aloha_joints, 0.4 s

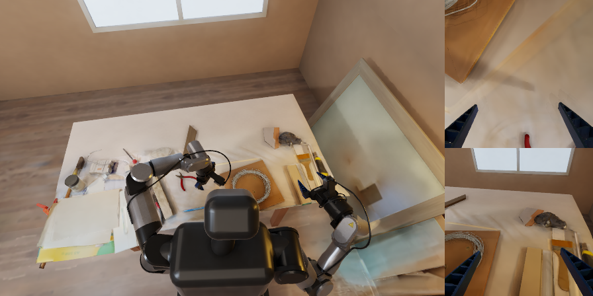R joints 8 -28 -62 -121 85 -78 46, 341 -415 188, 90 35 -27, 37 -93 3, 101. L joints -96 48 -84 -89 -81 -71 -30, 414 74 42, 3 -11 -99, -84 53 -8, 100. Camera -154 -12 1177, 57 0 -82, -2 -100 -2
[-1.681, 0.832, -1.473, -1.556, -1.417, -1.232, -0.515, 0.99, 0.135, -0.483, -1.088, -2.106, 1.481, -1.370, 0.801, 1.00]

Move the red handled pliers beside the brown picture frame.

[-1.702, 0.959, -1.592, -1.492, -1.351, -1.242, -0.174, 0.99, 0.135, -0.483, -1.088, -2.106, 1.481, -1.370, 0.801, 1.00]
